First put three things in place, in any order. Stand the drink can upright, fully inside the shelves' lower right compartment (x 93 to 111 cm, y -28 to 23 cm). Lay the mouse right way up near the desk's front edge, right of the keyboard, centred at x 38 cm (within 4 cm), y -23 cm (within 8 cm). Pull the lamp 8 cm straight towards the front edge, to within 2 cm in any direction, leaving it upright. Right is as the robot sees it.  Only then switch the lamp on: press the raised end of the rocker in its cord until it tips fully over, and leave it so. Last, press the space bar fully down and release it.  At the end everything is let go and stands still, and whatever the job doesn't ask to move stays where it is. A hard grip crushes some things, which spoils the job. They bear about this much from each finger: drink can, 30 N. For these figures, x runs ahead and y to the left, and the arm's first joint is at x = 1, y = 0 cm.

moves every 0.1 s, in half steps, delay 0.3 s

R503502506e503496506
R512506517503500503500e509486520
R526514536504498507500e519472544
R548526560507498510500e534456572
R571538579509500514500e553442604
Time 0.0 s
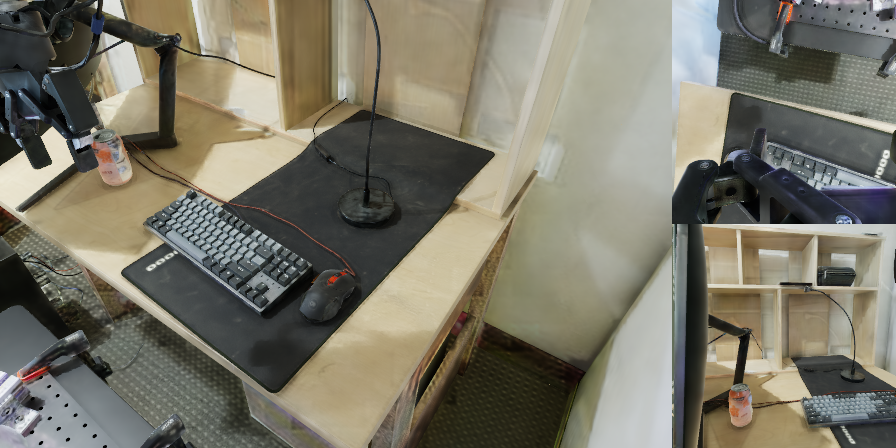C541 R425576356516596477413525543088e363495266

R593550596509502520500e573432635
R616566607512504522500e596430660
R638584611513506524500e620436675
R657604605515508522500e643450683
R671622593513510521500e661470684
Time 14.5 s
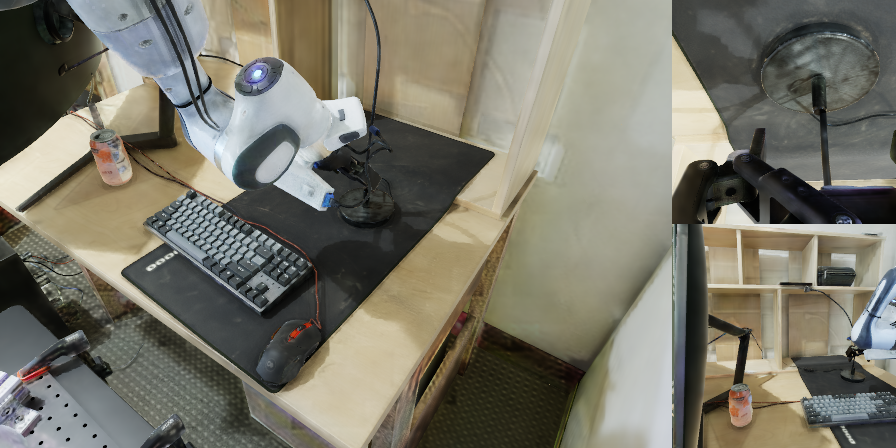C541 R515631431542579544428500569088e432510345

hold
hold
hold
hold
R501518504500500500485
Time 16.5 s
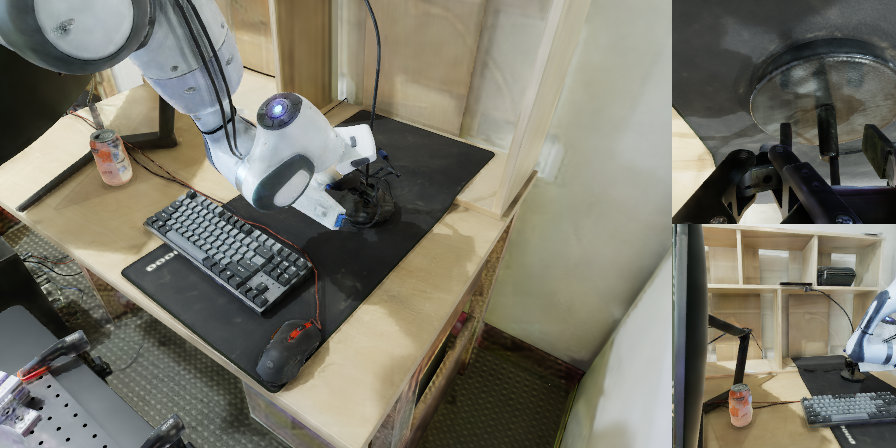C541 R519646437542579545428499569055e439524351

R499504507
R499502507
R497502506
R499502504
hold
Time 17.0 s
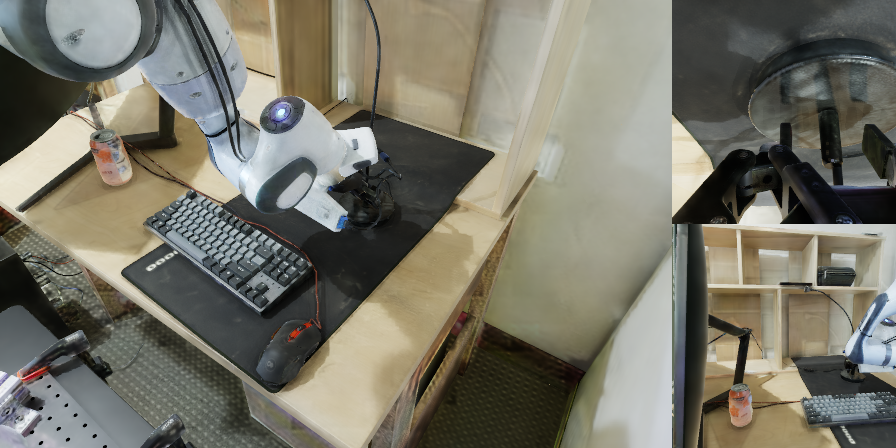C541 R520647438542579545428499569055e440525352

hold
R503502497
R503500497
hold
hold
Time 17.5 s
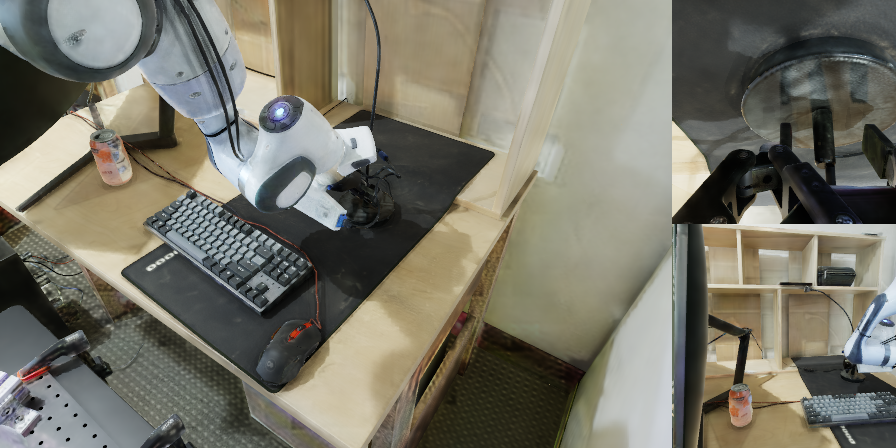C541 R520647439542579545427500569055e440525352

hold
hold
R499500499500500500460
R499500499500500500460
R499500499501500501460
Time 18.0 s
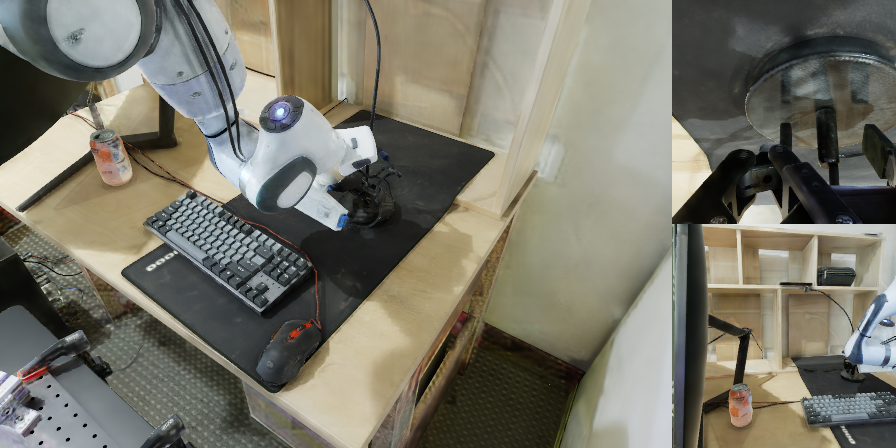C541 R520647438542579545427500568055e439526352

R499500499501502501460
R499500499501502501468
R499500499500500500479
R499500499500500500485
R499500499500500500485
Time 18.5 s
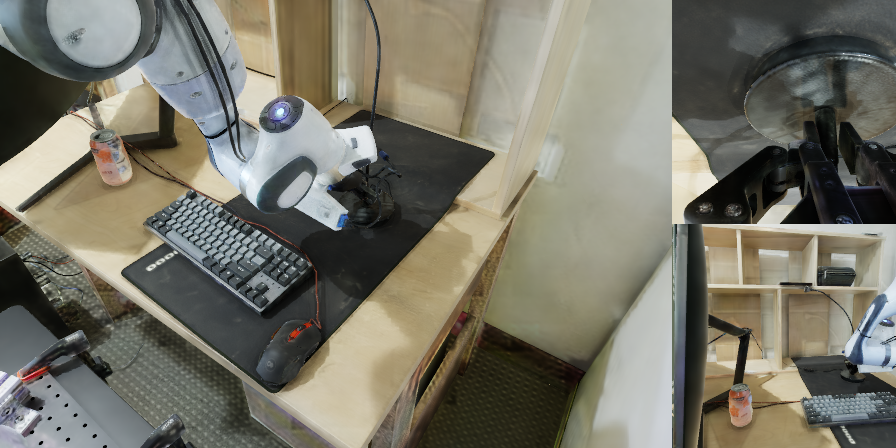C541 R520647438542579545427500569015e439525352

R499500499500500500485
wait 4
R491500489
R486500480
R475500465
R465500452
R454500439
R445500430
R442500427497500503490
R442500427
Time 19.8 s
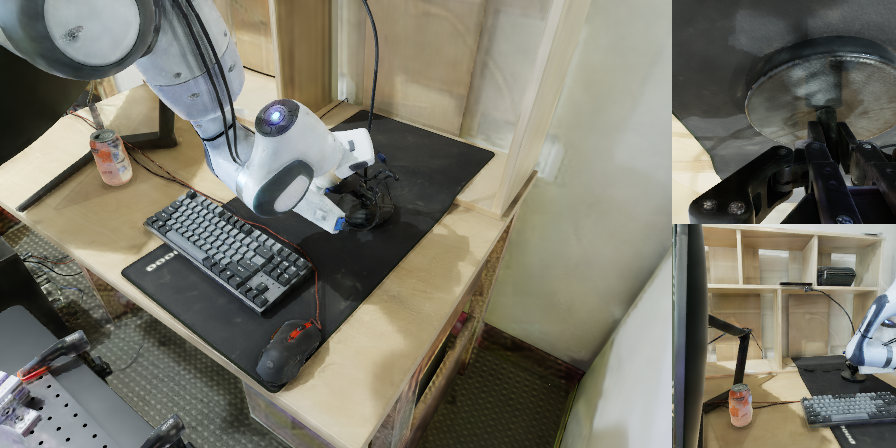C541 R518647436544578545428500569015e439524351

R445498436
R450498440
R460498455
R468498467
R477498475
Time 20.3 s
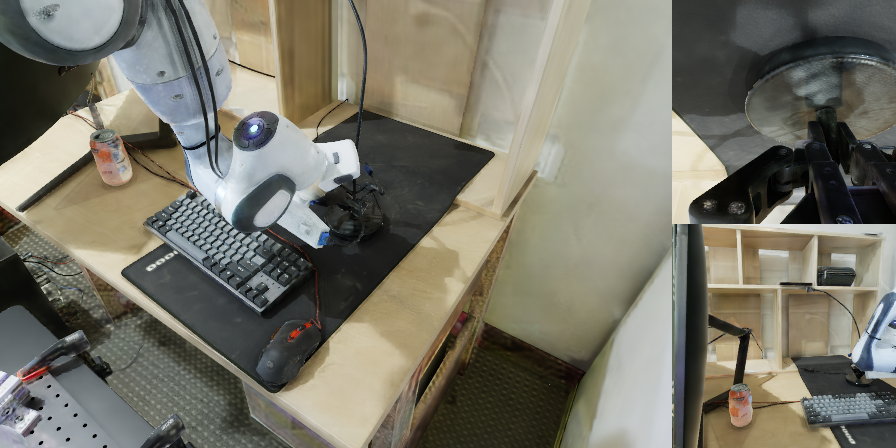C541 R512647427544578545429500570015e439520349

R481498482
R483498483
R484498485
R486498486499498501535
R490498490499498501535
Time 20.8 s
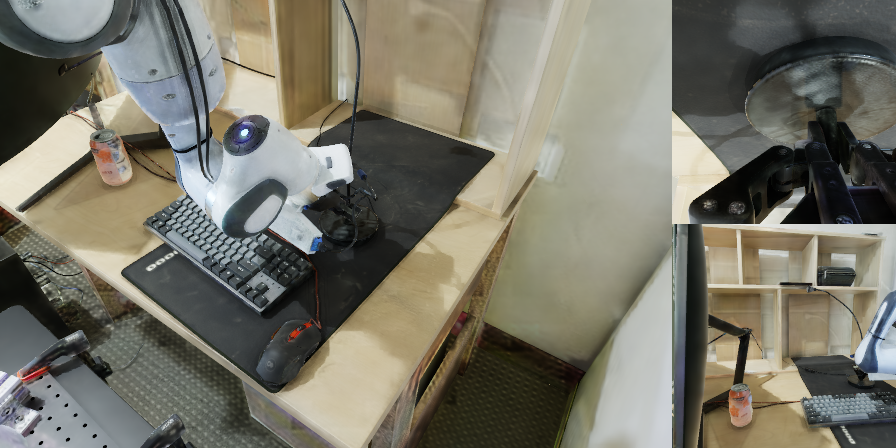C541 R510647424544578545429500570015e438518347

R494498494497498500535
R501494501499498499525
R507490507501500499515
R509492508501500499506
R507496507
